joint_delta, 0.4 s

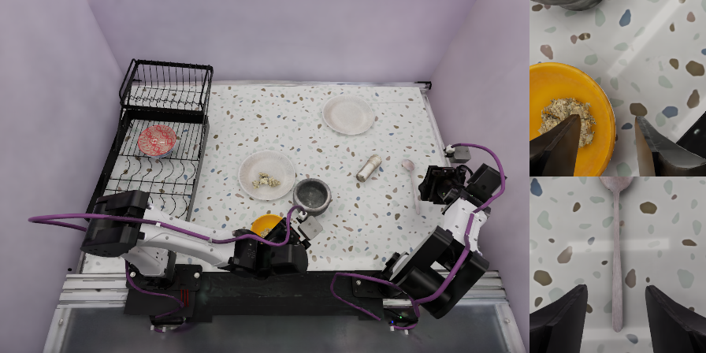R joints -42 64 33 -15 -33 -28, 264 -430 99, 79 2 -61, 1 -100 -1, 43. L joints -92 85 47 -17 -40 -30, 85 -25 91, 62 -47 -63, -69 -70 -16, 39. Camera -195 32 942, 49 1 -87, 4 -100 1

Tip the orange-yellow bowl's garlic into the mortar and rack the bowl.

R500500500500500500501 L500525444586503498501
